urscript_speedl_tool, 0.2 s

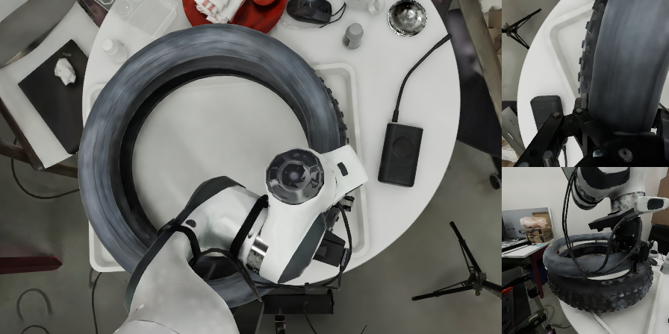R 54 860 23, 14 99 -5, -94 15 30, 58. Camera 1045, -9 99 9, 100 9 0

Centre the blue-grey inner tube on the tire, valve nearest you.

speedl(in_tool([-0.003, 0.003, 0.007, 0.00, 0.00, 0.00]), a=5)
rq_move(199)
